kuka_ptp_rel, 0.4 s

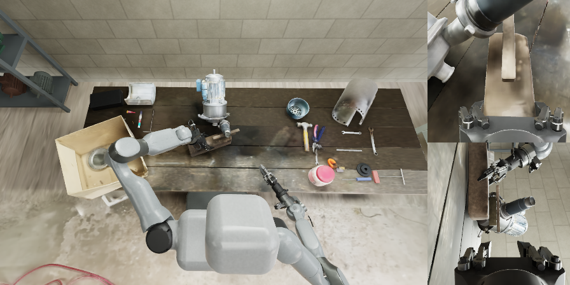R joints 62 -47 -137 110 -65 24 37, 339 -246 119, 82 57 2, -1 -1 100, 46. L joints 135 59 -68 -91 -86 11 16, 515 48 50, 19 -54 -82, -94 -34 1, 76. Camera 66 13 1278, 34 2 -94, 1 -100 -1

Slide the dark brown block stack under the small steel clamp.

L: PTP_REL {A1 0.68, A2 0.34, A3 -0.04, A4 0.89, A5 0.19, A6 -0.21, A7 0.16}
L: GRIP(57.9)
